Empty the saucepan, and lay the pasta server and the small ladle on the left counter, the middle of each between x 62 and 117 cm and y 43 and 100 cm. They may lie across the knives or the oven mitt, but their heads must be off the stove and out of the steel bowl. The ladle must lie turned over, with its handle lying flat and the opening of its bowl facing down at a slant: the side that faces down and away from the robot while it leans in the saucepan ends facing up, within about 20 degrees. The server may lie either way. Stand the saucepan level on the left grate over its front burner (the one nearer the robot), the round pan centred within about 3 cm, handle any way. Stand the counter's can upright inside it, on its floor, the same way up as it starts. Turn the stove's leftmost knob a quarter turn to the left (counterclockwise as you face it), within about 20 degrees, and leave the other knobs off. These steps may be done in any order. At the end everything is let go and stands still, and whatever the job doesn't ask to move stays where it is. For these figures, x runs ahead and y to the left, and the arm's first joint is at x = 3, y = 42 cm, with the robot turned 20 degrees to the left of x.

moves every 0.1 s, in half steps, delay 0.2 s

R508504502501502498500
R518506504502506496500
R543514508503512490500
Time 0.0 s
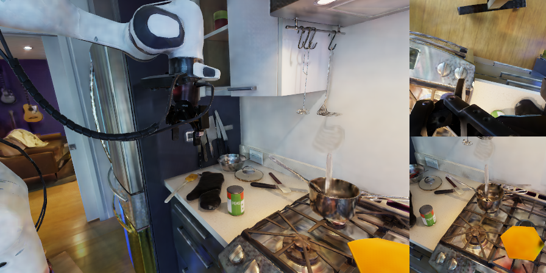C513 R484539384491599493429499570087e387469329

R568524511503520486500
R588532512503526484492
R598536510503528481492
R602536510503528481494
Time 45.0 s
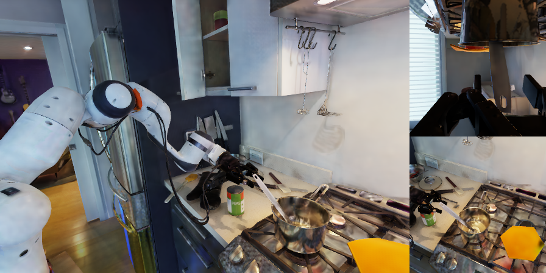C513 R544588418563525426576500565053e425508401

R509516487504496504500
R506514487504496504500
R504514491504496504500
R504514493504496504500
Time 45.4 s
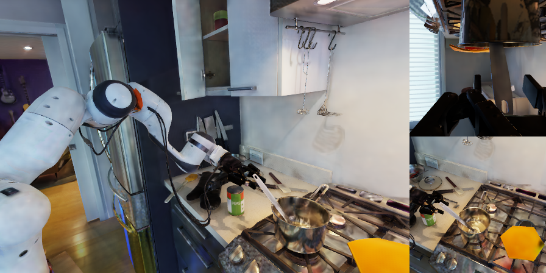C513 R545589417563525426576500565053e426508400

R503514495504494504500
R503514495504494504500
R503514495504496504500
R500510491504496504500
R499504493
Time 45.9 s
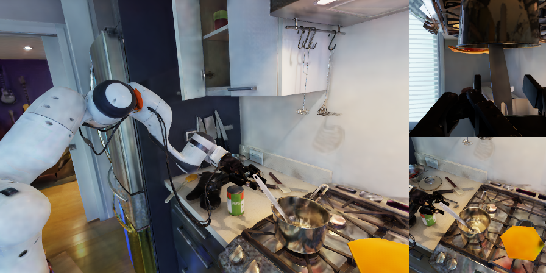C513 R546590416563525427576500566053e426508400

R497498496
R495494497
R493494501
R495498502
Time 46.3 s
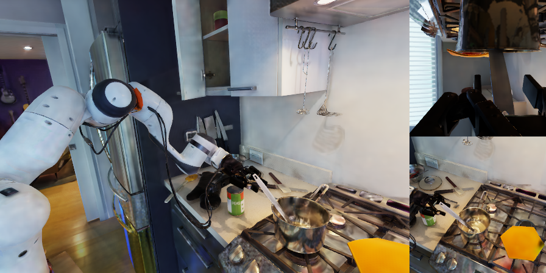C513 R546591415564527428575500567053e426507399

R496502503
R496504503
R499504502
hold
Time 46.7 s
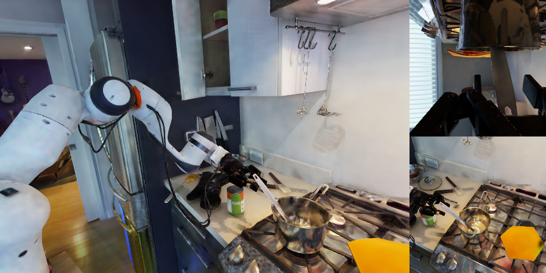C513 R546590415564528428575500567053e426506399

hold
hold
R502500501499502497460
R502500501499502497460
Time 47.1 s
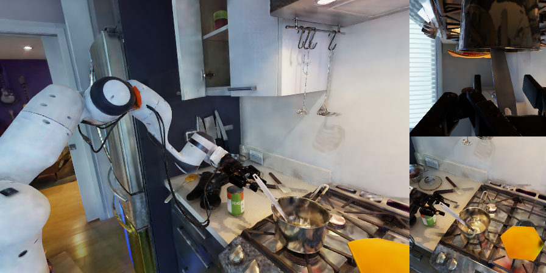C513 R546591415564528429574501567053e426506399

R502500501498502499460
R502500501498502499460
R502500501498502499470
R502500501498502499480
